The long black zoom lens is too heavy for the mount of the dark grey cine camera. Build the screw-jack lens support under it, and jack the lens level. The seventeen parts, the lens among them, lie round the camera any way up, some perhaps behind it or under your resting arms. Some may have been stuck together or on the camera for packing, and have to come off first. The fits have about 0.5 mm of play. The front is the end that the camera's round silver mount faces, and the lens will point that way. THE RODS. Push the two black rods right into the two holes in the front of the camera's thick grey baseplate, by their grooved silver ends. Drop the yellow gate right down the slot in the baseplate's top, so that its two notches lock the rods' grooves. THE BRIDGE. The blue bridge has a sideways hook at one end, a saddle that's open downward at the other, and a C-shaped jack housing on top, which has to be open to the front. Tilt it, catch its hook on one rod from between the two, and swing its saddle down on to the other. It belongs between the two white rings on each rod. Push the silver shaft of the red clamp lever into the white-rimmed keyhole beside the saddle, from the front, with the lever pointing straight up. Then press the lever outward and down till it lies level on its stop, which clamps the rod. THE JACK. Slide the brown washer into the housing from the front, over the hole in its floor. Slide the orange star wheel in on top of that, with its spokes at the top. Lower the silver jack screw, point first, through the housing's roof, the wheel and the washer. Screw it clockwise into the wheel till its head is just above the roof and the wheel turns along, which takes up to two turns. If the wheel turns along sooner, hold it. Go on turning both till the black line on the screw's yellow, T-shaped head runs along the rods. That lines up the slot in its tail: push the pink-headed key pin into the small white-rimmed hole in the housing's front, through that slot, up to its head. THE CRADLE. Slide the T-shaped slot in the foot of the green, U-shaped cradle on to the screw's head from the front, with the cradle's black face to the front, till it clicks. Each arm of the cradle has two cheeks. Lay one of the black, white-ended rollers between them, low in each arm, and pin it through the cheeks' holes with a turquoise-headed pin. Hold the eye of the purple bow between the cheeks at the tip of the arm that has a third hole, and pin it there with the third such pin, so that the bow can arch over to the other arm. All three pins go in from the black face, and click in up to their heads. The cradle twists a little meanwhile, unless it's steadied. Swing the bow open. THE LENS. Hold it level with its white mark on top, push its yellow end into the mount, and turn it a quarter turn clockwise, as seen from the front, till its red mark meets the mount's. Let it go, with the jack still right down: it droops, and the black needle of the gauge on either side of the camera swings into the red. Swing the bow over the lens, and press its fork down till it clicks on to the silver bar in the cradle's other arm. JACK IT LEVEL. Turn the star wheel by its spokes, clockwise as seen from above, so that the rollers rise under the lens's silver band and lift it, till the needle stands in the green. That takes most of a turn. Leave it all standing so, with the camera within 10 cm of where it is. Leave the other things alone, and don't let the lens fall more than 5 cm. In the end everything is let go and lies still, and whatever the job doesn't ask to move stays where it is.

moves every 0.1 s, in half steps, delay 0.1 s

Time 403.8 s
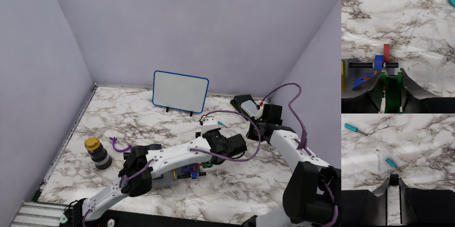C551 R599678363513578562598500479015 L539671344491565575599498514026

L489504509507498504490
L491498510508498502490
L489498509508498502490
L491488510508498500490
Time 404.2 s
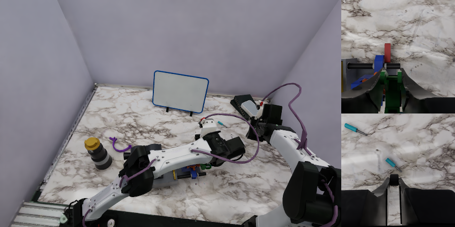C551 R599678363513578562598500479015 L537677344488566574599501514026

L495474509509498497490
L497466510509498497490
L497462510509498497490
L495462511509498497490
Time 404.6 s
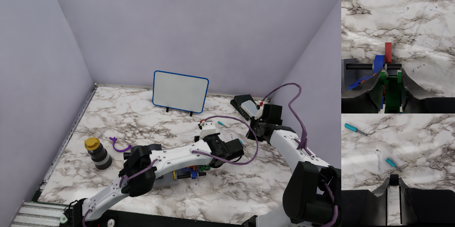C551 R599678363513577562598500479015 L537678344488566574599502514026

L495462511509498497490
L497464510509498497490
L498466506508500496490
L499468504506500495490
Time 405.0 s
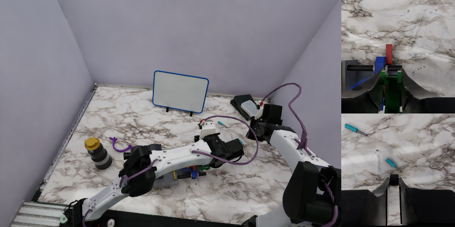C551 R599678363513577562598500479015 L537677345487564576599502515026

L499472502504500495490
L500480500
L501494498
L500506500
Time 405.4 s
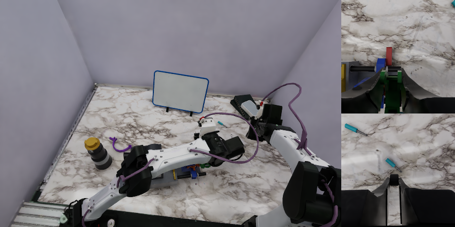C551 R599678363513577562598500479015 L537672345489562578599499515026

L500510500
L501510498
L501510498
L501510498
L500510500
L501510498
L501510498
L501508498
L500508500
L501510498
L501508498
L501508498
L500508500
L498510499
L496512499497500503490
L494514498
L492512498495500503490
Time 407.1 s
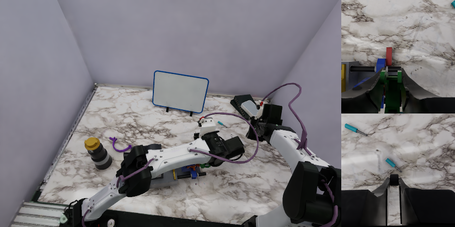C551 R599678363513577562598500479015 L537673345489562578599499515026

L491514495494500505490
L491512495495500503490
L495508496
L495506496
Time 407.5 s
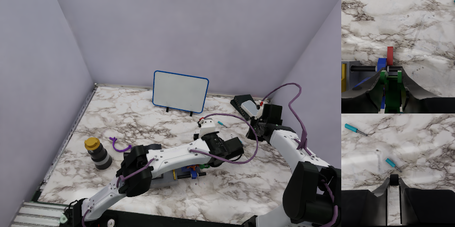C551 R599678363513577562598500479015 L536675345487563577599501515026

hold
hold
hold
L496494501
L491490501
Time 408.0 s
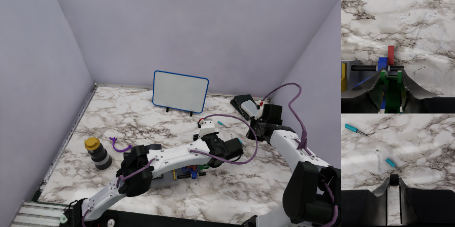C551 R599678363513577562598500479015 L536675345488563576599501515026

L491490501
L493488502
L494484505
L496482505
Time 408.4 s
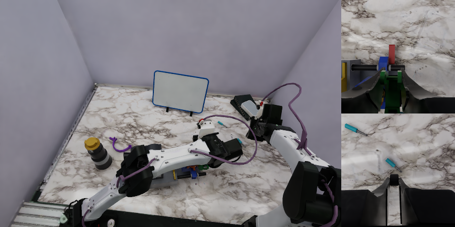C551 R599678363513577562598500479015 L535676345487564576599502515026

L496482505
L496482505
L496482505
L497482503
L497482501
L500486500
L500492500
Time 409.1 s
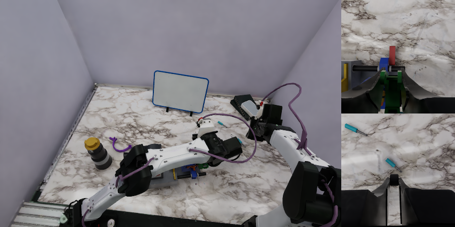C551 R599678363513577562598500479015 L535674345488564576599501515026

hold
L500504500
L500504500
L501504498
L500504500
L500504500
L500504500
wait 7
L500506500
L500508500
L500508500
L500508500
L500508500
L500508500
L500508500
L500506500
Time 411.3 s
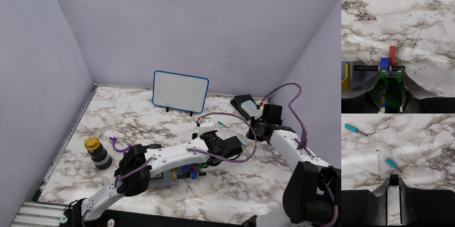C551 R599678363513577562598500479015 L535674345488564576599501515026

L500504500
hold
hold
hold
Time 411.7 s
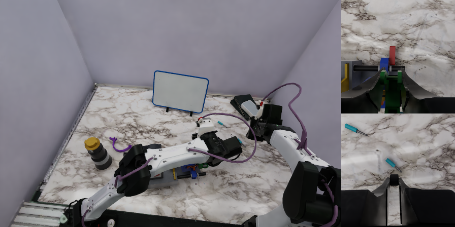C551 R599678363513577562598500479015 L535674345488564576599501515026

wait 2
L498502499
L492502500
L488500498
L480496498
L500500500
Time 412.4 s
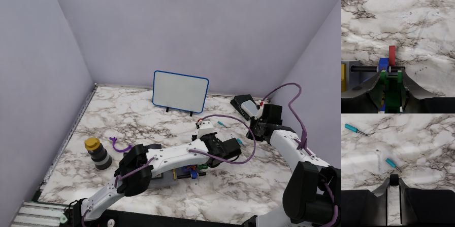C551 R599678363513577562598500479015 L535678345488564576599501515026

L500500500
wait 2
L498498499
L500494500
L500490500
L502486501
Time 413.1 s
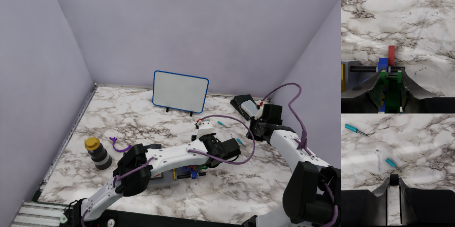C551 R599678363513577562598500479015 L535676345489564576599500515026

L502488501
L504490501
L502494501
hold
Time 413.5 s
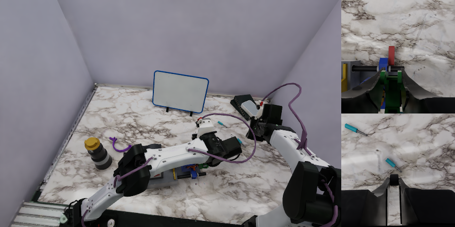C551 R599678363513577562598500479015 L535674345488564576599500515026

L498500499
L498500499
hold
L497500501
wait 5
L496500501
L496498501
L496498501
L493498502
L493498502
L491498501
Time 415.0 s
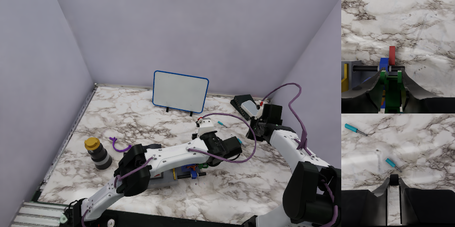C551 R599678363513577562598500479015 L535674345488564576599500515026

L489498501
L490494499
L490490499
L488486498
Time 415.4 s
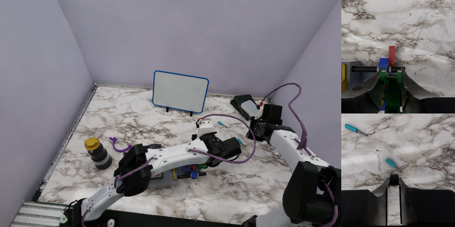C551 R599678363513577562598500479015 L535676345488564576599500515026

L488486498
L485482500
L485478500
L485478500
